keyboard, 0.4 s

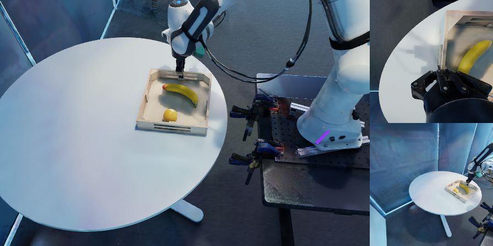R -16 865 917, 2 100 0, -12 0 -99, 10. Camera 906, 0 80 60, 100 0 0

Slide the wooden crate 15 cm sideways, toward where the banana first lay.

> s1 x10
